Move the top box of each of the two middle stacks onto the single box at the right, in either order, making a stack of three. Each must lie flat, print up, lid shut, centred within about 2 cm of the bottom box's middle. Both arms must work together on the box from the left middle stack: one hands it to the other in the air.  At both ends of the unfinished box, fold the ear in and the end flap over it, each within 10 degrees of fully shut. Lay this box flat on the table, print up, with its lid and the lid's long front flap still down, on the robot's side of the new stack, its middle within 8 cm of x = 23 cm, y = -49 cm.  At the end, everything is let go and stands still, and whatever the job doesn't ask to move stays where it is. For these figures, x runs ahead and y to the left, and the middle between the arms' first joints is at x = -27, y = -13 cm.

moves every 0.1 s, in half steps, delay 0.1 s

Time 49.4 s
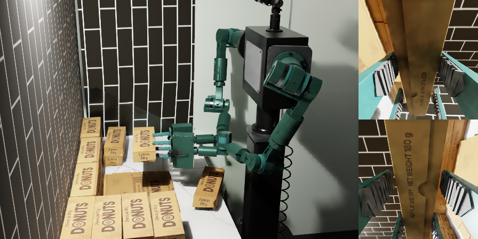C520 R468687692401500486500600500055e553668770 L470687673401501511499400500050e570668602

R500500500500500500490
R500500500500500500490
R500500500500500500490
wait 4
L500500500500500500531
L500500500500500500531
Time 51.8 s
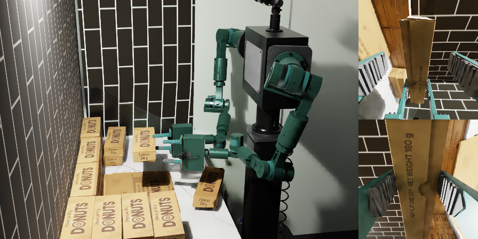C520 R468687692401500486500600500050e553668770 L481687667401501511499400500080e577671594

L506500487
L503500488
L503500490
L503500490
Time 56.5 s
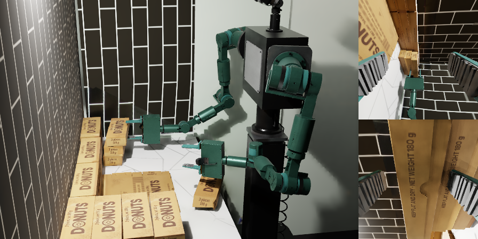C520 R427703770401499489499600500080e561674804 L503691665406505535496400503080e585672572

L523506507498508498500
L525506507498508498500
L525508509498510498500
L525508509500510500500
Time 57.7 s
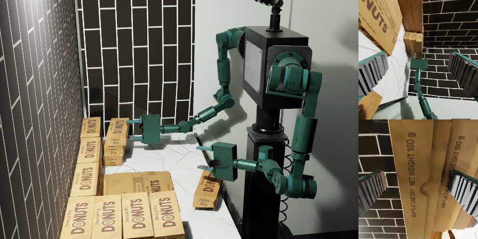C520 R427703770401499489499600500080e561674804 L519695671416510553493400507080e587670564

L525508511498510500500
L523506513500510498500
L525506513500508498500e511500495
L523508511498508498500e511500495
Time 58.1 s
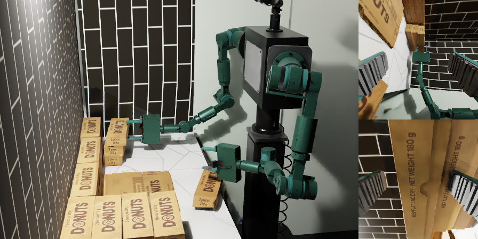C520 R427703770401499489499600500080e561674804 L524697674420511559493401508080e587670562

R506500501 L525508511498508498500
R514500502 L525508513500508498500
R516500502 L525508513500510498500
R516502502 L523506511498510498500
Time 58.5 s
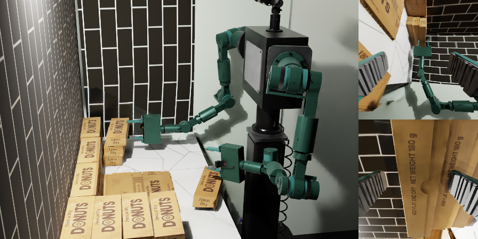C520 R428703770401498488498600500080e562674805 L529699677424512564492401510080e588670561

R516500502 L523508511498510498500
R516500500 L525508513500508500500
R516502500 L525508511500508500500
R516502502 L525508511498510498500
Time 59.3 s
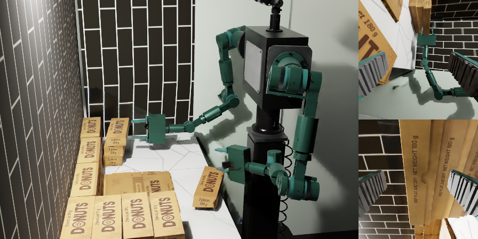C520 R434702770401498488498600500080e568674806 L540702682434516573491401513080e588669560

R506498501 L525508513500510498500
R506500501 L523508511498508500500
R506498501 L525508511498508498500
R506498501 L523506511500510498500
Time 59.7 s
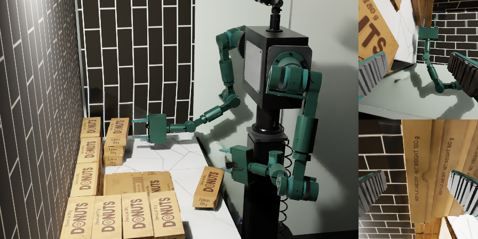C520 R435702770401498488498600500080e569674806 L546703684439517578490401514080e587669559

R502490498500502498500 L523506511500510498500
R501482494 L523508513498508498500
R501480492500504500500 L525508513498508500500
R499480494 L525506513498510500500
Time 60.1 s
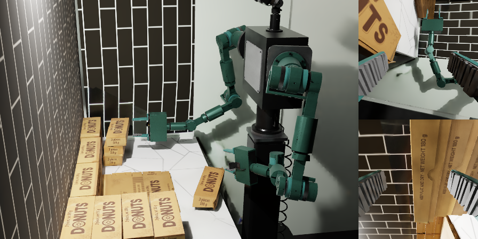C520 R436699770401499490499600500080e571674804 L551705687445518582490402515080e586669559

R499478494500504500500 L525508511498510498500
R499478494 L525508511500508498500
R499480494500504498500 L525506513500508498500
R501480494 L523506511498510498500
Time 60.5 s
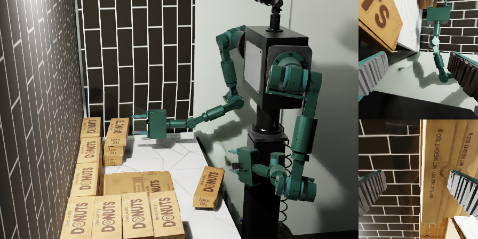C520 R435694768400499492499600500080e573674800 L556707689451519585490402517080e585669559

R489490495 L511504505
R476500497
R474502499
R480500500
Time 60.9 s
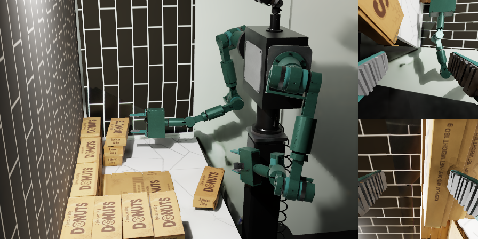C520 R433693767400500493500600500080e573674797 L558708691454520587490402518080e584669560

R482502500
R480502500
R480500500
R484500498
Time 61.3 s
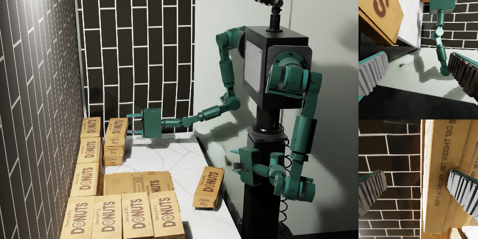C520 R429693767400500493500600500080e568674796 L558708691454520587490402518080e584669560

R486500498
R488500501
R500500500
R508500501
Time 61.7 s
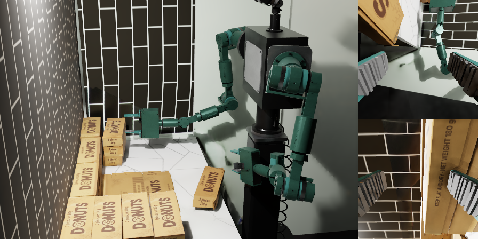C520 R426693767400500493500600500080e565674796 L558708691454520587490402518080e584669560

R510500501
R510502501
R508502499
R508500499
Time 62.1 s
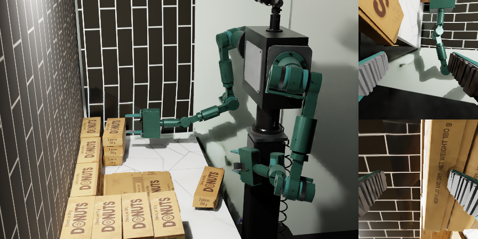C520 R428693767400500493500600500080e567674796 L558708691454520587490402518080e584669560

R508500501
R506502501
R506502501
R506500501
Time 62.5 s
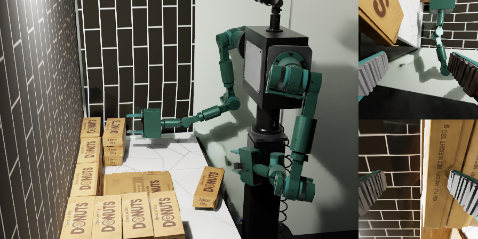C520 R429693767400500493500600500080e568674796 L558708691454520587490402518080e584669560

R504500500
R504500500
R506500501
R506500501
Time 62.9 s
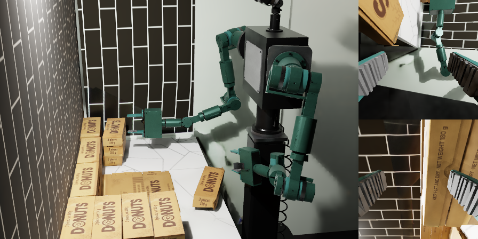C520 R430693767400500493500600500080e569674797 L558708691454520587490402518080e584669560

R504500500
R504500500
R506500501
R506500501
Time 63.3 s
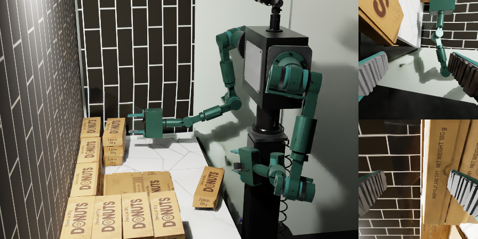C520 R431693768400500493500600500080e570674797 L558708691454520587490402518080e584669560

R504500500
hold
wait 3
L498530500
L496560501
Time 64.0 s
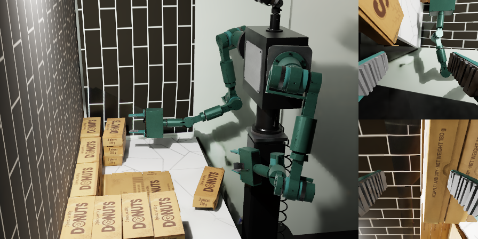C520 R432693768400500493500600500080e571674797 L558709691455520587490402518080e584669560

L496560501
L473528509500496502500
L450504516500492502500
L441498519500492500500
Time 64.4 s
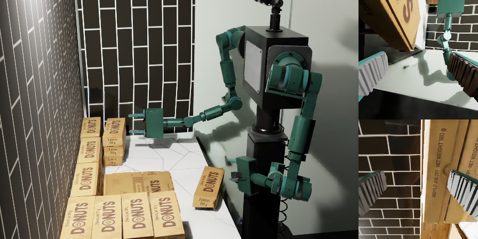C520 R432693768400500493500600500080e571674797 L554718691453521586490402518080e582670565

L441498519502494500500
L441498519502494500500
L443498519500492500500
L489498511
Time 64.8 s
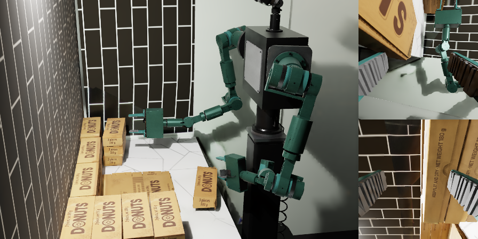C520 R432693768400500493500600500080e571674797 L541718695448520583489402517080e579671570

L536500504
L534458500
L514412498
L485446472500502498500
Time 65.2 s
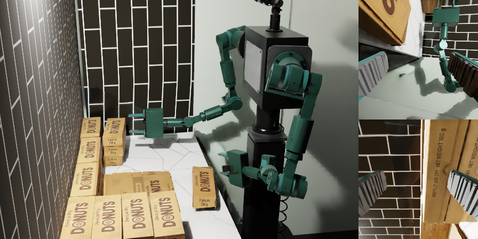C520 R432693768400500493500600500080e571674797 L545711697447520583490402517080e581671569

L468486450500506498500
L464500445
L458500445500504502500e484480448
L460502445500506502500
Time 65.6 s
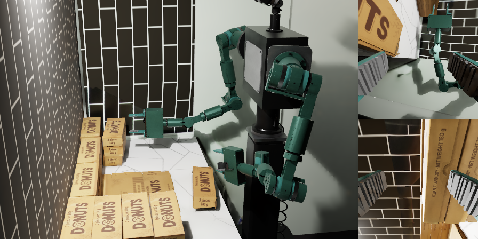C520 R432693768400500493500600500080e571674797 L540706689449520584489402517080e577668559

L458502445500506500500
L476502467
L474502465
L464500451500504502500
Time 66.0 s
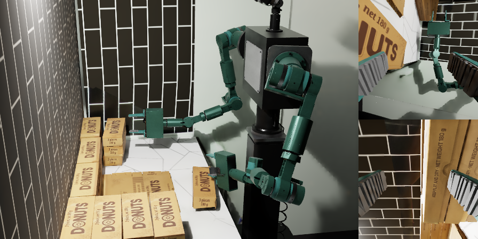C520 R432693768400500493500600500080e571674797 L531706678452520586490402517080e573663548

L461502443500506502500
L474500467
L476502467500504502500
L466504451500506500500
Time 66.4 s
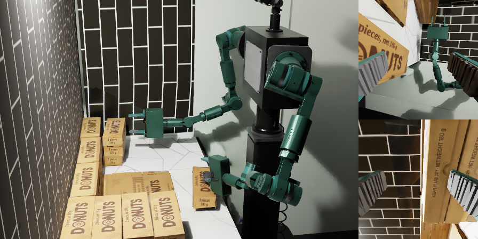C520 R432693768400500493500600500080e571674797 L525707668455519587490402516080e568658541

L459500443
L472500464
L474500467500504502500
L465500453500506500500
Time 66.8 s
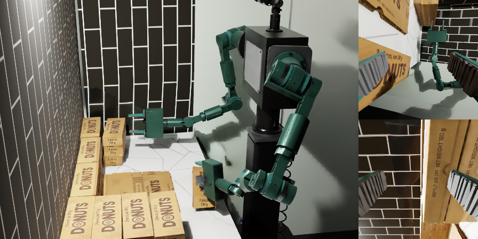C520 R432693768400500493500600500080e571674797 L518707659456519588491402517080e563653536

L462500449500506502500
L472498466
L479500473
L479500471500502502500
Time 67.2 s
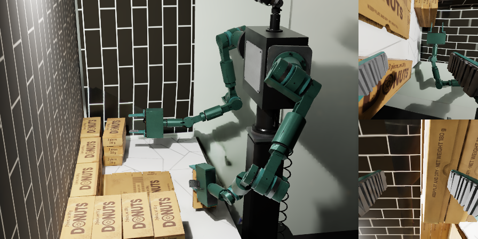C520 R432693768400500493500600500080e571674797 L512707651460519590492402517080e556646532

L481500475
L484500480500502500500
L488500484
L490500487
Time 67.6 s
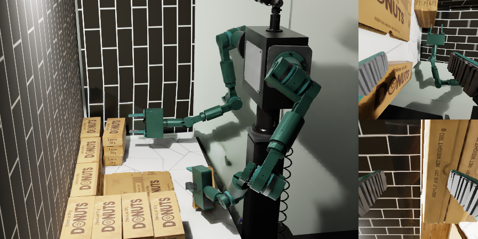C520 R432693768400500493500600500080e571674797 L509707646462518591492402516080e553643531

L493500489500502500500
L493500491
L493498491
L495498491
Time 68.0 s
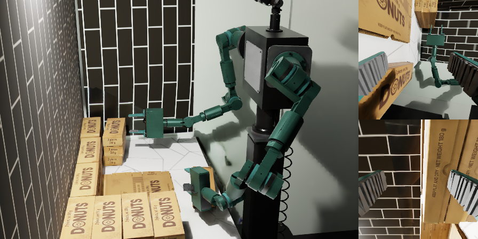C520 R432693768400500493500600500080e571674797 L507707644463518591492402517080e552642530

L493500491
L495500495
hold
hold
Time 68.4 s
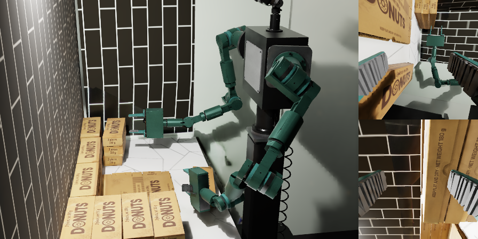C520 R432693768400500493500600500080e571674797 L506707642462518591492402517080e551641530

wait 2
L503530504498504500500
L505560511496506500500
L503548510
L530518504
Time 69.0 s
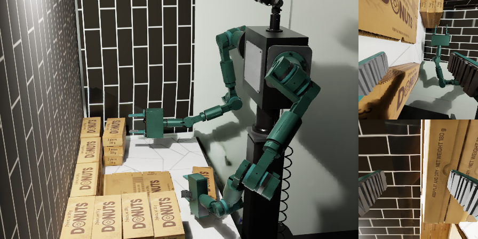C520 R432693768400500493500600500080e571674797 L506714642464521591493402519080e550643533

L559502499502498502500
L566502500
L566502500504496500500
L566502502504496500500
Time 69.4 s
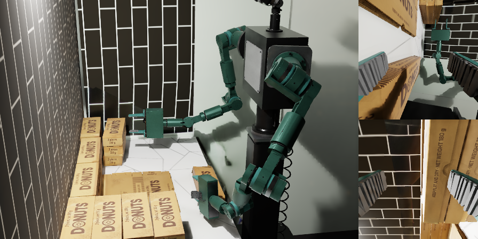C520 R432693768400500493500600500080e571674797 L517716644463518591495402517080e556646533

L566502506502496498500
L542466503502494500500
L520432498502494500500
L537456496504486500500
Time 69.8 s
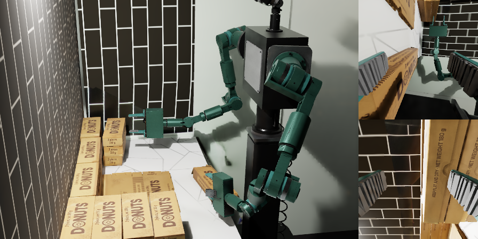C520 R432693768400500493500600500080e571674797 L528711644460516590494401515080e565648530

L559488495504476502500
L565500498504478500500
L565500498506478501500
L569502496504476500500
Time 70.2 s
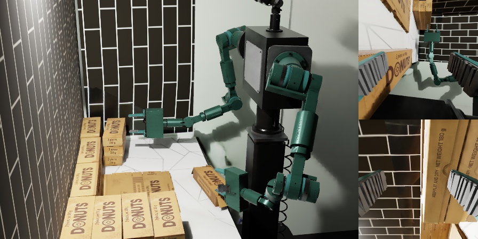C520 R432693768400500493500600500080e571674797 L537707643448513584495401512080e576649527

L565498496504478502500
L569500496504478502500
L569500498506476503500
L565498498506478501500
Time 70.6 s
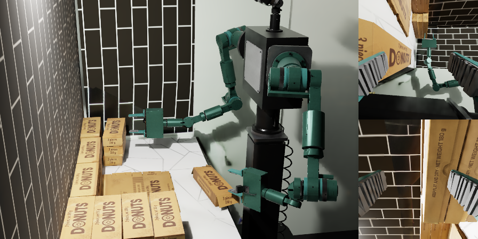C520 R432693768400500493500600500080e571674797 L552707641432509572495400508080e594656534

L567508498504478502500
L565514498504474502500
L547510498504482502500
L524532501502494500500
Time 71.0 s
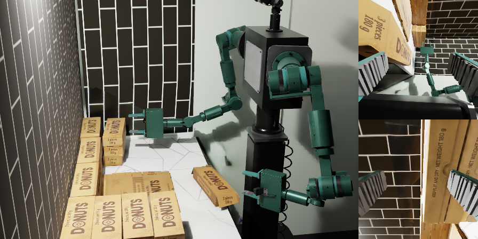C520 R432693768400500493500600500080e571674797 L566709641420505560496400504080e607661544

L510556501
L506554503
L504544502
L500536500
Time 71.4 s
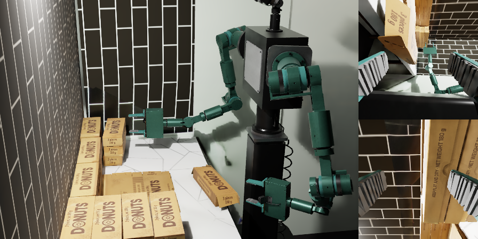C520 R432693768400500493500600500080e571674797 L569719641419505559496400504080e610664553

L498530500
L500522502
L500518502
L500516500
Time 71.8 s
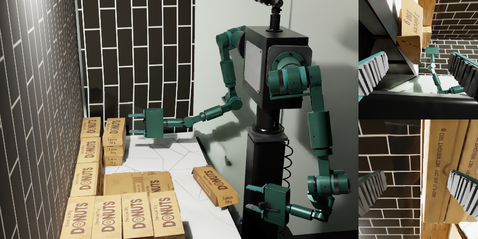C520 R432693768400500493500600500080e571674797 L569725641419505559496400504080e611666558

L500512500
L500510502
L500510502
L500510500
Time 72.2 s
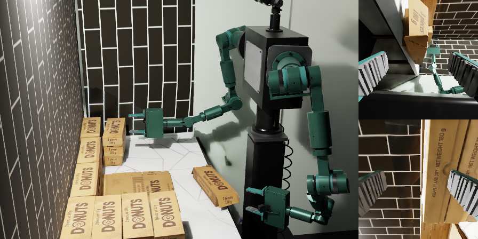C520 R432693768400500493500600500080e571674797 L569728641419505559496400504080e611667561

L500510500
L498506500
hold
hold
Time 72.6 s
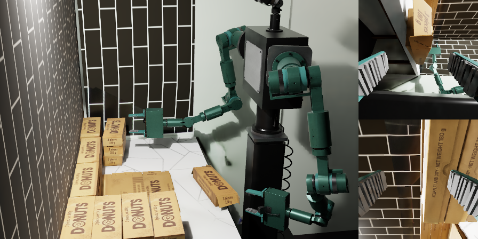C520 R432693768400500493500600500080e571674797 L569730641419505559496400504080e611668563

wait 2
L476500513
L459498523500498500500
L459498523
L476500513
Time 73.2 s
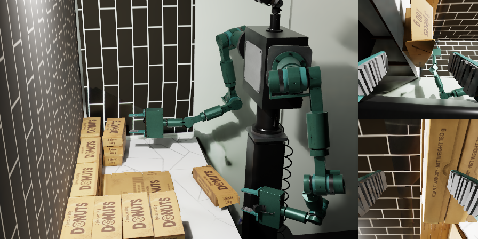C520 R432693768400500493500600500080e571674797 L564729643419505558496400504080e609668563

L481498510
L478498511
L480500512502498500500
L483500510
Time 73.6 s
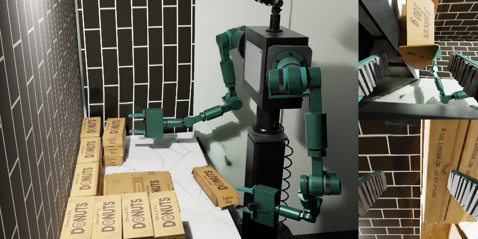C520 R432693768400500493500600500080e571674797 L559729646418505558496400503080e606669564

L487498508
L489500507
L491500505
L491500505
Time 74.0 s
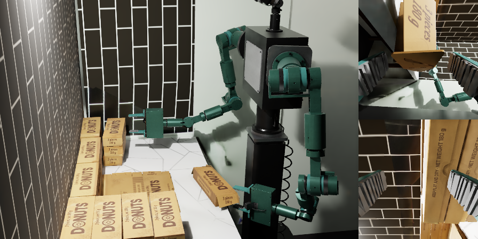C520 R432693768400500493500600500080e571674797 L556729648418505557496400502080e605670566

L491500505
L491500505
L496500503500500500460
L498500500500500500460
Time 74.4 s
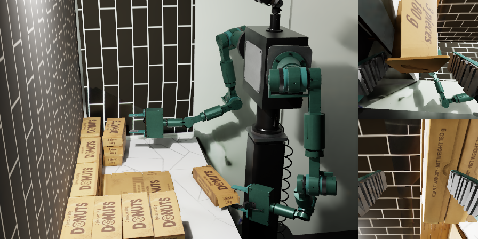C520 R432693768400500493500600500080e571674797 L554729649418505557496400502075e604670566

L500500500500500500468
L500500500498500500480
L500500500498500500489
L500500500500500500490
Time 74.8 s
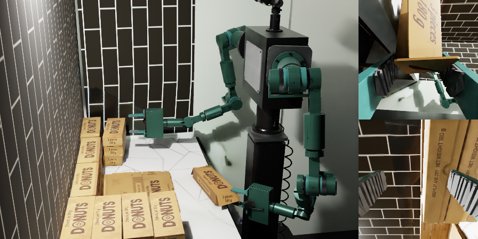C520 R432693768400500493500600500080e571674797 L554729649418505557496400503050e604670566

L500498500500500500490
hold
hold
hold
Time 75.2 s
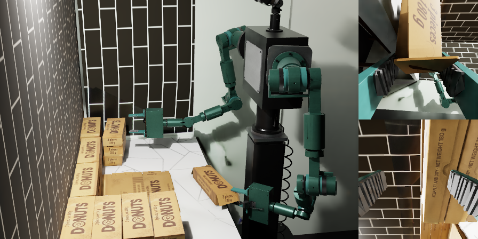C520 R432693768400500493500600500080e571674797 L554729650418505557495400503050e604669565

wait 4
L500458500
L500414500
L496404498
L491410495
L469428488502510500490
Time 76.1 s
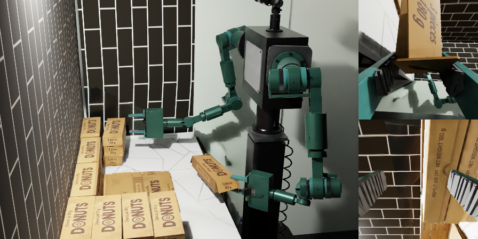C520 R432693768400500493500600500080e571674797 L553714650418505557496400503050e603666554

L450446484502520500490
L438466478502522502490
L436482476502524502490
L438486480500522504490
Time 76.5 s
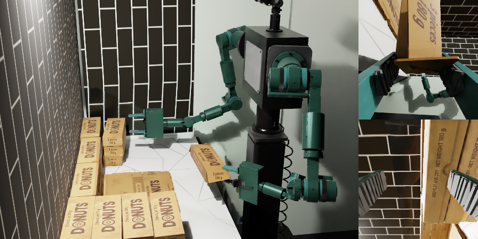C520 R432693768400500493500600500080e571674797 L543702646427503568497400501050e592659538

L438488478500520502490
L438490478500522502490
L438488478500522504490
L436488480500522502490
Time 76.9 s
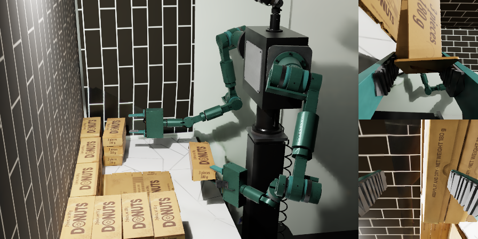C520 R432693768400500493500600500080e571674797 L530699642439502579498400501050e577652530

L436488480500522502490
L442488481501520504490
L463492489500512502490
L471492492500510502490
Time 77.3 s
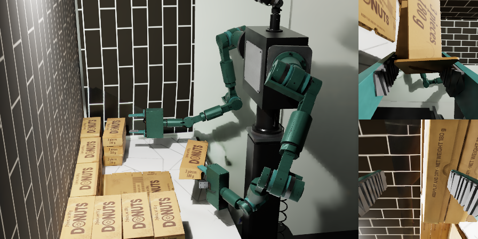C520 R432693768400500493500600500080e571674797 L518697638452501588499400500050e564645526

L469494490502512500490
L471494490500510502490
L477494493500508502490
L483496494500506500490
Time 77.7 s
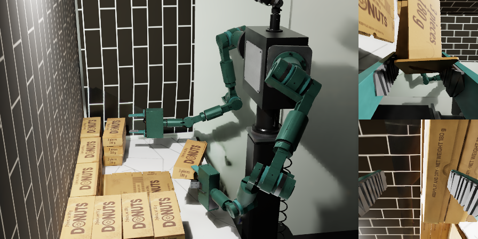C520 R432693768400500493500600500080e571674797 L512696637459500591500400500049e558641526

L485496494500504500490
L488498497500504500490
L490498497
L490498497500504502490
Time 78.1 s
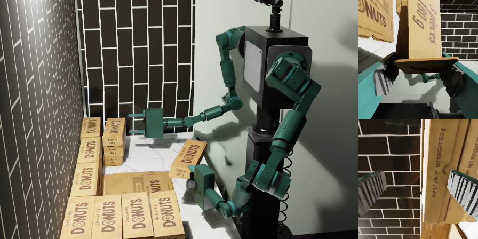C520 R432693768400500493500600500080e571674797 L510695636462500593500400500049e556640526

L490498497
L490496499502504500490
L494498499
hold
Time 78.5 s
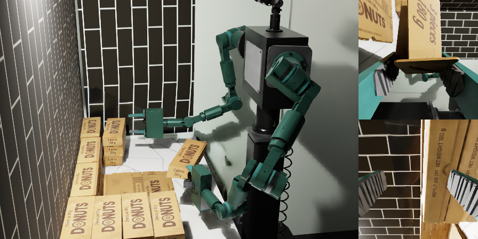C520 R432693768400500493500600500080e571674797 L507695634464500593500400500049e553639527

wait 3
R504502499e502500498
R515502494500498502500e512498497
R530502486501496504500e524498499
R543502479503494504500e534496500
